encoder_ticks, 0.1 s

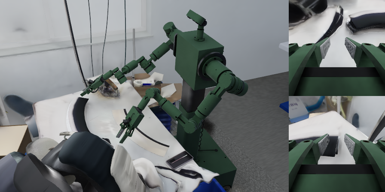R joints 148 -96 38 44 -8 -73 -106, 741 -369 119, 68 -36 -64, -47 -88 0, 44. L joints -122 -93 142 -94 7 96 -58, 618 237 137, 59 5 -81, 12 -99 2, 43. Camera 906 1477 1316, -28 -78 -56, -94 34 0
3730,960,2481,2553,1958,1222,840,44,660,995,3665,981,2124,3139,1390,43

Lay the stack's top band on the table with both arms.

3730,960,2481,2553,1958,1222,840,45,641,965,3689,1092,2177,3041,1358,45
